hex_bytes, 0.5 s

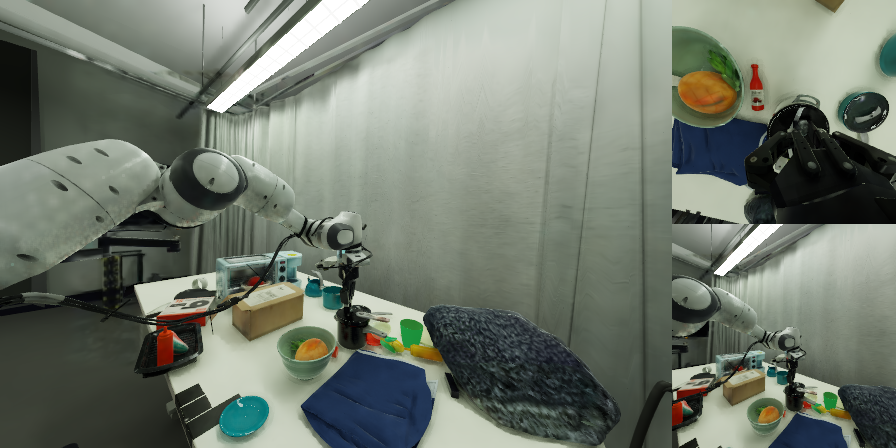R 53 330 740, 1 100 1, 31 -1 95, 21. Camera 449, 0 4 100, 100 -3 0

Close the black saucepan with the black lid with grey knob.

7FE8078198008008008C3
